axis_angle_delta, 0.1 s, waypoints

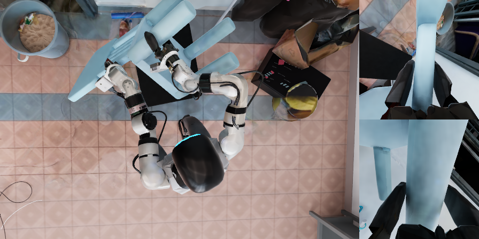R 438 -61 949, 94 18 -29, 10 67 74, 65. L 439 132 803, 47 13 -87, 79 39 48, 28. Camera 214 33 1801, -8 -6 -99, -41 -91 9

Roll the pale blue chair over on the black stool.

right position: 0.6 -0.1 1.5; rotation: 0.14 -0.97 -0.19 3.2; gripper: 2.4
left position: -0.5 -0.7 -1.0; rotation: -0.42 0.58 -0.70 2.5; gripper: 0.0
